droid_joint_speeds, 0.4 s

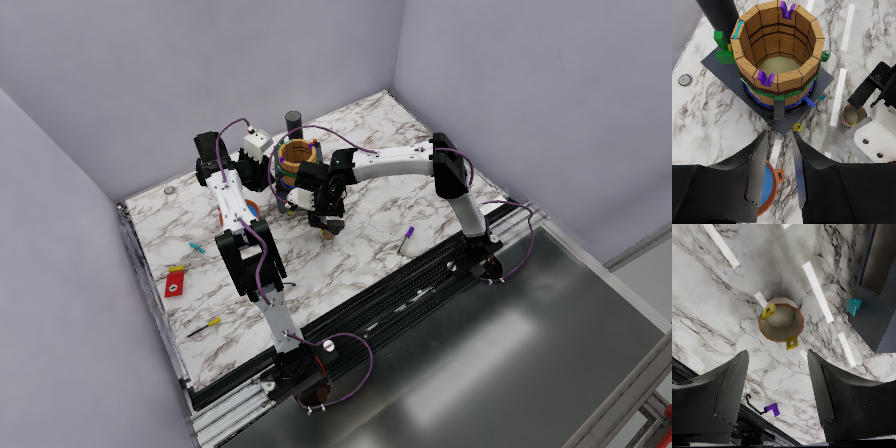R joints 49 121 105 -59 -1 -15, 291 25 81, 12 21 -97, 89 -45 2, 68. L joints -7 111 100 -43 53 46, 448 134 201, 26 -83 -49, -95 -30 1, 28. Camera -183 311 940, 45 -29 -85, -54 -84 0

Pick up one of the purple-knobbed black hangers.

[-0.05, -0.11, -0.09, 0.01, 0.00, 0.03, 0.18, 0.00, 0.00, 0.00, 0.00, 0.00, 0.00, 0.66]
